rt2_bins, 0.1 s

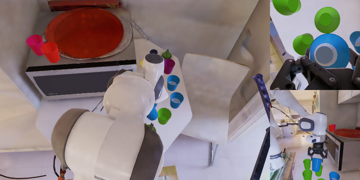R 377 -196 184, -8 3 -100, 94 -32 -8, 77. Camera -96 -73 1093, 54 -7 -84, -13 -99 0

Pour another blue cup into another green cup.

0 150 122 131 137 122 124 146
